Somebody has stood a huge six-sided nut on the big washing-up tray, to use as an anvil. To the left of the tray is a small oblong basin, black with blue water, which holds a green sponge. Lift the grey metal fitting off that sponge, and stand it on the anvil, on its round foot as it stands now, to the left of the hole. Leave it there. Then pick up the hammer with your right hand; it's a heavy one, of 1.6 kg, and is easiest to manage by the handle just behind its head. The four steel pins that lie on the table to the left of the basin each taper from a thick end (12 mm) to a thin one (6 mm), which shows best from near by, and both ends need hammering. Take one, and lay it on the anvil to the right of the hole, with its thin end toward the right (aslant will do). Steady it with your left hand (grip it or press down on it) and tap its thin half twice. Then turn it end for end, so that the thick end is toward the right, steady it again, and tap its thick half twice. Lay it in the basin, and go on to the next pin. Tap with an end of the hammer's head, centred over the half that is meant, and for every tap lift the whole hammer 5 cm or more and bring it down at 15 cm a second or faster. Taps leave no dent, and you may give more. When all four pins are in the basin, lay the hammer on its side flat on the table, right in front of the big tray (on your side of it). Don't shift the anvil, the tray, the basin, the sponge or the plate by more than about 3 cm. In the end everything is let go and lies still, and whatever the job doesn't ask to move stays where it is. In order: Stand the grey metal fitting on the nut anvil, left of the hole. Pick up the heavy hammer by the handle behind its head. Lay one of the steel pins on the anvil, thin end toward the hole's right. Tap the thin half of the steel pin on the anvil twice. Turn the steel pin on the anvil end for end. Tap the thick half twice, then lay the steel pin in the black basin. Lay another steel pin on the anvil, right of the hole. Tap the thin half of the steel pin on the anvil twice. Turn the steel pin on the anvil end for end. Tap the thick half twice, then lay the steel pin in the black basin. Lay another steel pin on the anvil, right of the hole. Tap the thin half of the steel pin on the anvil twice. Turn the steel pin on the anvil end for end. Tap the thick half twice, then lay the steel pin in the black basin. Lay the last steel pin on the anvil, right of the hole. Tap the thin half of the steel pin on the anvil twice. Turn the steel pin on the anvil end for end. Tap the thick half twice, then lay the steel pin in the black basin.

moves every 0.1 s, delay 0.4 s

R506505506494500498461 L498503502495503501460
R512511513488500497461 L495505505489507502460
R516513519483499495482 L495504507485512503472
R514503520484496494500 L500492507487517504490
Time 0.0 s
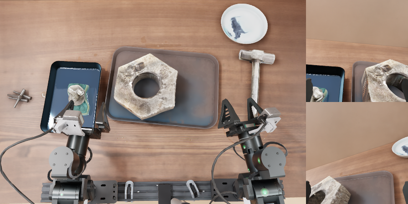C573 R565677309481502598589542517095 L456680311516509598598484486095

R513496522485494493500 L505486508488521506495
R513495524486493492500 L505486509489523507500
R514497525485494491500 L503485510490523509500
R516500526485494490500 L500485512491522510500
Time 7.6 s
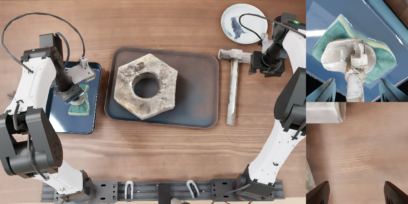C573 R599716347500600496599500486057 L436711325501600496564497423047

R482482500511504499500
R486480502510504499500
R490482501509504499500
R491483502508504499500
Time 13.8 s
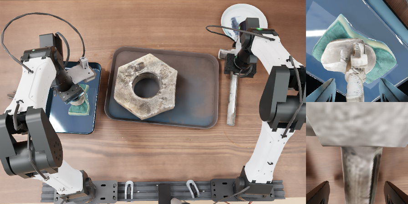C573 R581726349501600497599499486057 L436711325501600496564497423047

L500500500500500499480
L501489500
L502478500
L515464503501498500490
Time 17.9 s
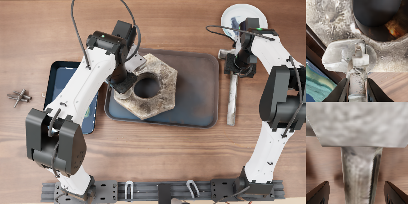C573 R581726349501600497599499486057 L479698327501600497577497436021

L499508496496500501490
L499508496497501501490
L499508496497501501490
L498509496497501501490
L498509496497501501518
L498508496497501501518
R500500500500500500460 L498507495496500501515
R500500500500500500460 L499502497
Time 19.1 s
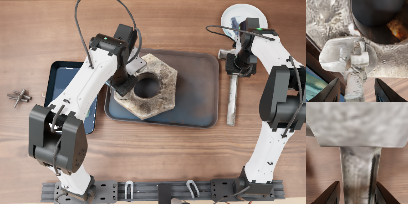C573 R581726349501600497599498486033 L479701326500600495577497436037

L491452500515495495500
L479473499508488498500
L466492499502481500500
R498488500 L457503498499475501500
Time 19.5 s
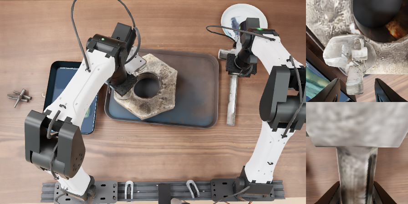C573 R581726349502600497599498486031 L479696327502600501577499436037

R498477500 L455504498498473501500
R499462503501498500490 L457502499499473501500
R499448504501497499490 L458502500500474500500
R500448513506497498490 L470501499500481500500
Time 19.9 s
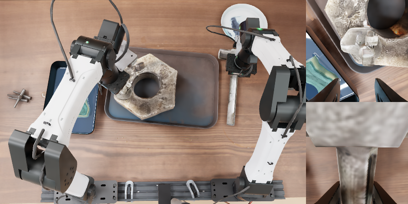C573 R581726349502600497599498486031 L473691327504600507583501445037

R502442526512491494490 L469503499500480500492
R503434533516484490490 L466505500499478500492
R504434531515478487490 L459509499497475500500
R503439528515474484490 L458511499496474500500
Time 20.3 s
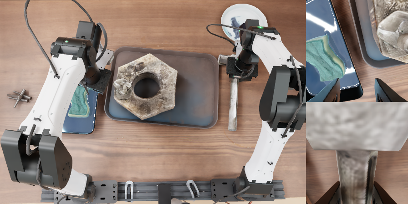C573 R581724343500599486599498486031 L461694326501600504594500466037

R504442525516473483490 L458513499496473499500
R506441523516472482490 L458512500497473499500
R508438522518473481490 L458511501497473499500
R510435520519473480490 L459510502497473498500
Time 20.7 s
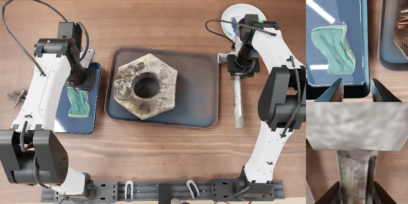C573 R581719343506599484600494498031 L448697326501600501600499491030

R510432517520473480490 L459508504499473498500
R511429517521473480490 L458504507500473498500
R512430517520480483490 L472498509502481499500
R513432520519488485490 L485494509503489500500
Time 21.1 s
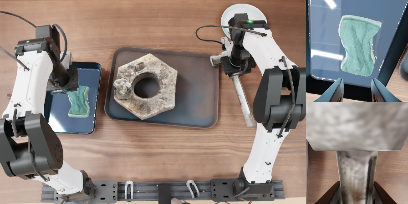C573 R579719345516598488597486521031 L436702325502600495599499515030

R513432520521487484490 L481495509503487499500
R513431521523482482490 L470499509502481498500
R512431519522485484490 L473499508502483498500
R511430519519490486490 L484496505502489499500
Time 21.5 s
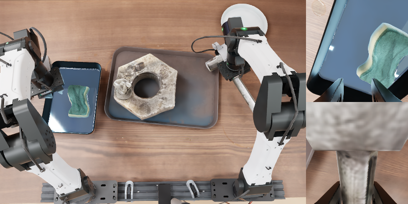C573 R579717344526596497587478545031 L422708324505599490591500542030

R512433521519495488490 L495491506503495500500
R513432522523491485490 L484493508503489499500
R512432522523492486490 L483494507503490499500
R512431520521493487490 L487494507503492499500
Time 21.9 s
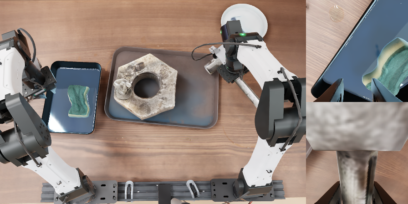C573 R579716344530595504579473555031 L416710325507599490585499553030

R511431521520497488490 L493493505503495500500
R512433522520499489490 L495491507503497500500
R512431522523493486490 L481495507502490499500
R511431522523493486490 L482495507502490499500
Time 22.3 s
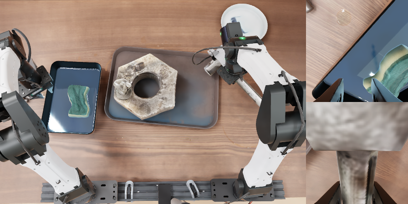C573 R579715344532594509573470561031 L413710325509599490580498559030

R511431520525488485490 L472500504501484499500
R512434517524484484490 L468503502500480497500
R513437514524481483490 L460504503500476497500
R513437512524479482490 L457504502500474496500
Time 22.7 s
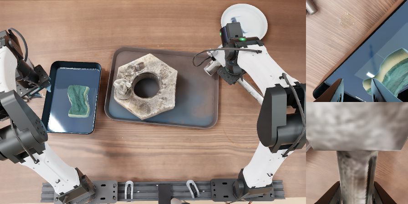C573 R579713345533593514570466563031 L411710326510599491577498563030

R512435513525479482490 L458503503500473496500
R511433515526479483490 L458502505501473496500
R510432516527480485490 L461501505501475496500
R509432517528480487490 L464500504501477496500
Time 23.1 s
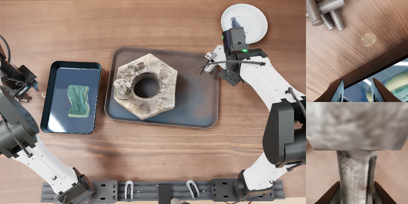C573 R579709346533589532555455570031 L400713325515599492563497578030

R507432517528480489490 L478498504502484498500
R509432517529481490490 L489497504502491499500
R508432518530481492490 L497495504502495500500
R506430519530480494490 L498496504502497500500
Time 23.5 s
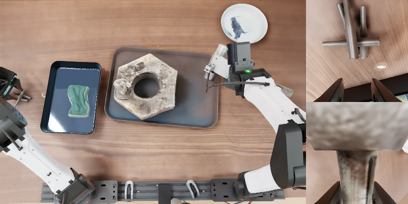C573 R579707345529581551531442575031 L386715325521598495540496592030

R502429520531479496490 L498497503
R500430521528484497490 L498497502
R497429522529483498490 L498497502
R496430522527488499490 L499498501
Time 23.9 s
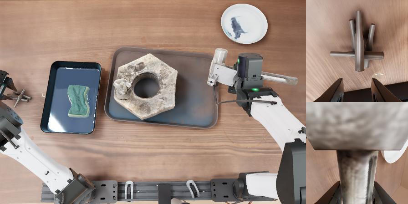C573 R580705344519572566512431572031 L382715326523597498530495595030

R496430522525492500490 L499498501
R497431522524495500490
R498430523524497501490
R500430523524499501490
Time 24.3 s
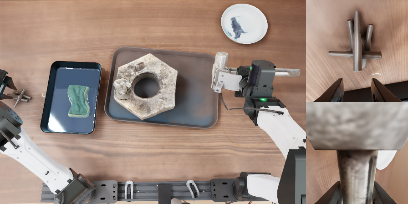C573 R581704344508566574500425567031 L382715326523597499529494595030

R501430523523499501490
R500431521526493502490
R499438517526486502490
R496451512524480502490
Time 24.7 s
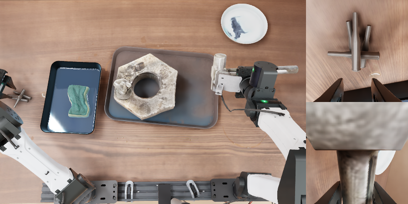C573 R580703344504565576496424565031 L382714327522597500529494595030

R491467503519476502490
R486480498516473503490
R481486495514470504490
R479488496513469505490
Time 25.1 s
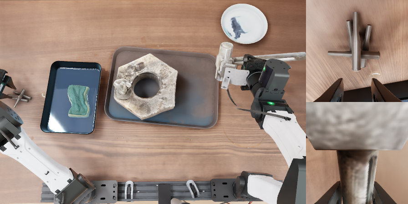C573 R581691349500550586496414550031 L382714327523597499529494596030

R478492496512468506490
R478495495511468507490
R479495494510468508490
R480496494506474507490
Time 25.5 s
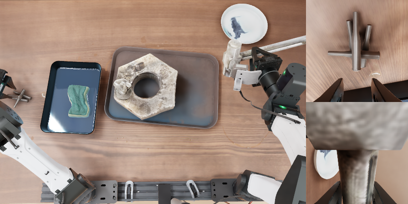C573 R584681351481529594489405528031 L382714327523597499529494596030

R482493494505475508490
R484487496507474509490
R489487498506479508490
R491489499503481509490
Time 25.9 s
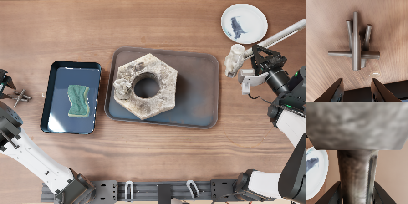C573 R583679351458515590489401511031 L382714327523597499529494596030

R493491499502481509490
R495496501499485508490
R498502502494491508490
R500505503493496507490
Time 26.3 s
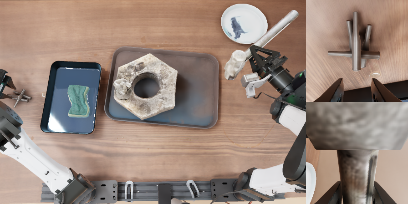C573 R580676350441504581492400499031 L382714327523597499529494596030

R502506505494499505490
R505506508494502504490
R506506509494503504490
R506505509495504504490
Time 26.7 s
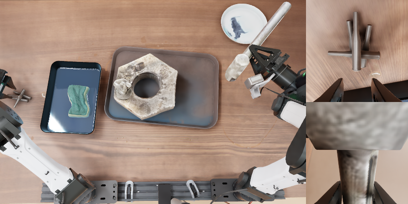C573 R577673348429497570496400492031 L382714327523597499529494596030

R505503507497503503490
R504501505498503501490
R502499502
R500498500
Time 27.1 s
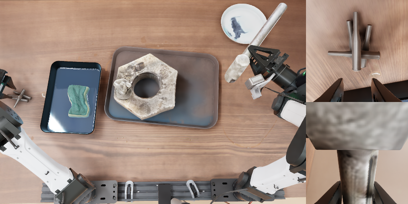C573 R577673348427497569498400495031 L382714327523597499529494596030

R499496499503499498490
R498497498503498498490
R498497498503498499490
R498497498
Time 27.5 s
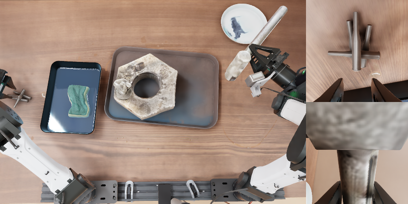C573 R578675350430499572502400500031 L382714327523597499529494596030

R498500498
R499503498
R500503499
R500502500
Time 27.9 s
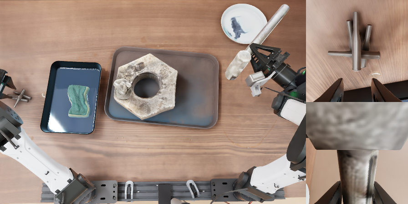C573 R579674351431498572501400498031 L382714327523597499529494596030

R501503501
R501503501
R501503501 L502506499499500500500
L505512498
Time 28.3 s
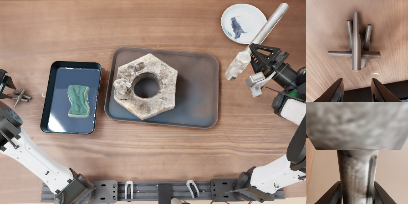C573 R578674350429497570500400496031 L382714327523597499529494596030

L507517497497500499500
L510519495496500498500
L509516497496500498500
L509517496496500498500
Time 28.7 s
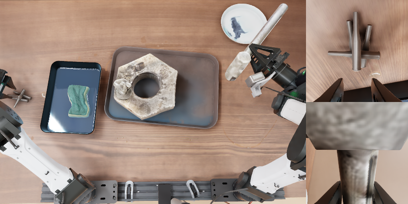C573 R578674350429497570501400497031 L382715327522597500529494596030

L508517496496500498500
L507516496496500498500
L506516496496500498500
L506516497496500498500
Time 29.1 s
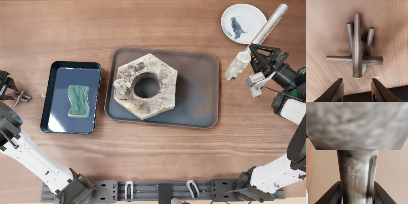C573 R578674350429497570501400497031 L382718326523597499528494596030

L506514497497500498500
L505511498
L505508498
L505507498
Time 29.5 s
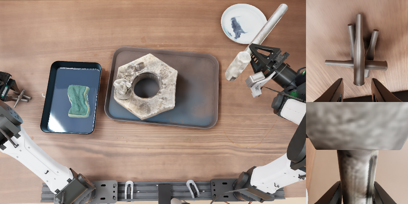C573 R578674350429497570501400497031 L383721326525597497528496596030

L505507498
L505507498
L505507498
L505506498
L504504498
L503502500
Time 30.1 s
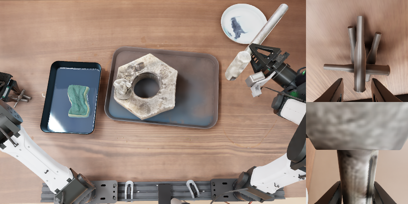C573 R578674350429497571501400497031 L383722326525597496528496596030

L502501500
hold
hold
hold
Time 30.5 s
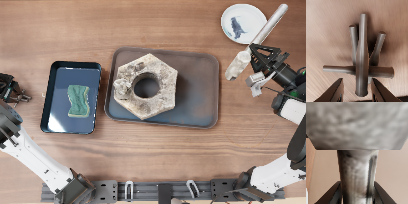C573 R578674350429497571501400497031 L384724325526596495528497596030

hold
L500499500500500500470
L500499500500500500470
L500499500500500500487
L500499500500500500487
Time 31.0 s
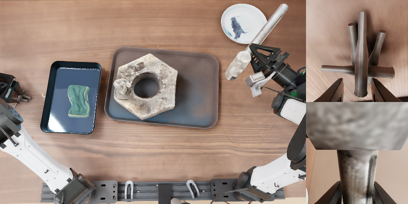C573 R578674350429497571501400497031 L384724325526596495528498596030

L500499500500500500487
L499487501502501502490
L499475501504501504490
L505466503505508505490
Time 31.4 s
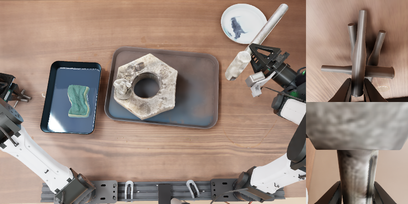C573 R578674350429497571501400497031 L384724325526596495528498596013

L511458506507515506490
L516456509507522505490
L518459510506527504490
L518465508505528503490
L515466510506529504490
L513462512507529505490
L513459513508530505490
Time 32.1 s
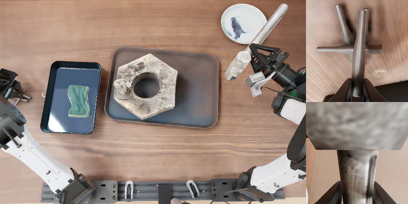C573 R578674350429497571501400497031 L388719326524597494537497593013

L512458515509530505490
L512458515510530505490
L512459514510530504490
L513459513509530504490
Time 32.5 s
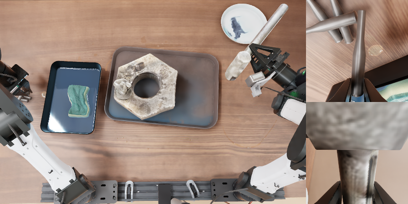C573 R578674350429497571501400497031 L396716327524596485561497579013

L514459514509529504490
L514460514509529504490
L515460514509529503490
L514459513509530503490
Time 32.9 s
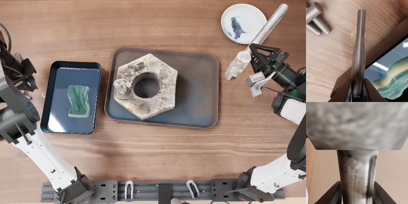C573 R578674350429497571501400497031 L404710329519596480583495555013

L515460513510530503490
L516461513511530503490
L517462512512529503490
L517463511512529503490
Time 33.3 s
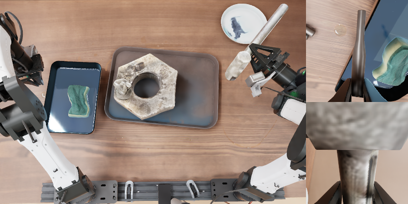C573 R578674350429497571501400497031 L410705332513596476595494530013

L518466511510529503490
L520471509508530502490
L521476510507530502490
L521476510507530501490
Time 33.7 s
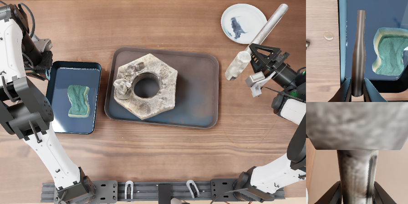C573 R578674350429497571501400497031 L417700335506597477600494501013

L521476509506529501490
L522477510506529500490
L522477511506529500490
L522477512507529500490
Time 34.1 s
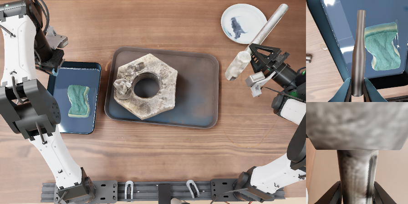C573 R578674350429497571501400497031 L425697338500598478596494473013

L522478513507530500490
L522479514506530499490
L522478514506530499490
L523480515507529499490
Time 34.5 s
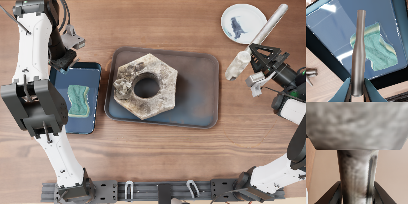C573 R578674350429497571501400497031 L433696340495598478584493447013

L523485512505529499490
L523486513505529499490
L523486514505529499490
L524486515506530498490
